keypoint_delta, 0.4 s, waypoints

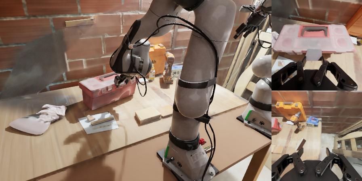R 653 242 1148, -23 87 42, 89 1 46, 90. L -85 486 980, -35 83 43, 78 0 63, 63. Camera 633, 0 48 88, 100 0 0

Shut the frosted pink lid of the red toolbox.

R500500500 L500499501512500511488500491
